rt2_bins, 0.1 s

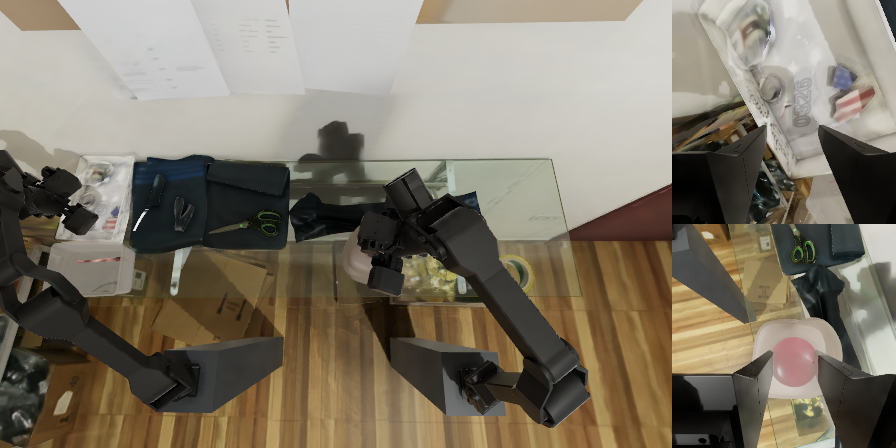R 286 -100 228, 10 43 -90, 97 -24 -1, 32. L 422 675 93, 23 25 -94, -49 -80 -33, 47. Camera 135 -37 861, 30 2 -95, 0 -100 -2

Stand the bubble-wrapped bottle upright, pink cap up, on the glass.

0 129 129 127 128 129 128 255 128 128 128 128 128 128 111
